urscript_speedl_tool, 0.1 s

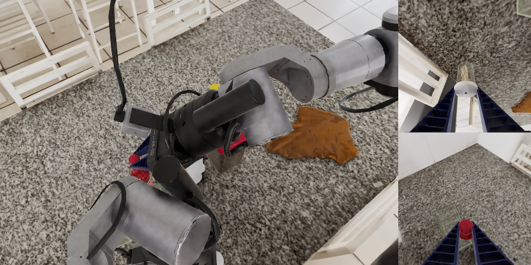R -127 534 283, -77 64 1, 1 0 100, 21. L 27 623 114, 25 97 1, -4 0 100, 37. Camera 770, 0 84 55, 100 0 0

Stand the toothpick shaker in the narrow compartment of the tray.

speedl(in_tool([-0.057, -0.039, 0.035, 0.10, 0.08, -0.13]), a=5) # right
rq_move(237) # right
speedl(in_tool([0.101, -0.005, -0.060, 0.00, -0.04, -0.16]), a=5) # left
rq_move(199) # left
